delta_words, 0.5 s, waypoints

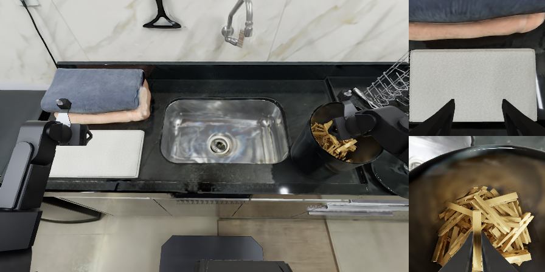R 413 592 334, -9 94 34, 97 1 23, 10. L -425 616 332, 0 91 42, 100 0 -2, 59. Camera 931, -1 88 47, 100 1 0

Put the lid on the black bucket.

R left 5 down 9 near 2 tipnear 1 ccw 1 tipright 1 open 31 L right 1 tipaway 0 open 1
